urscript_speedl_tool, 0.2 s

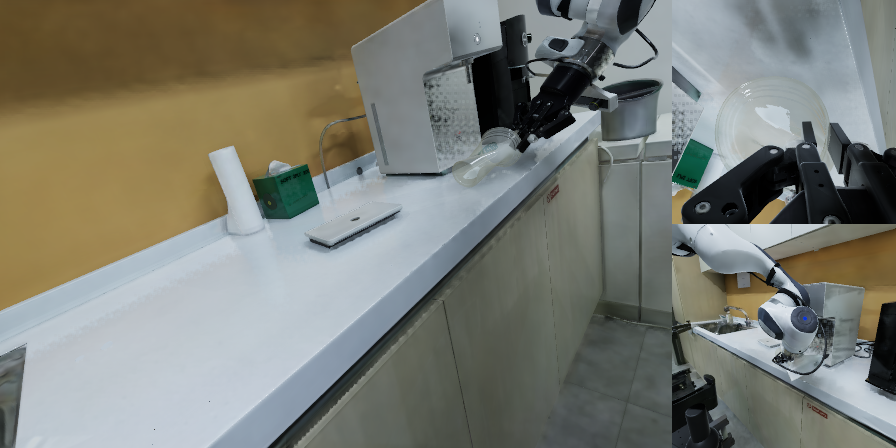R 359 161 725, -75 67 -3, 27 27 -93, 13. Camera 214, -8 30 95, 96 27 0

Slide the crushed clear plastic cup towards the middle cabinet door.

speedl(in_tool([0.020, -0.004, -0.018, -0.01, 0.01, -0.01]), a=5)
rq_move(216)
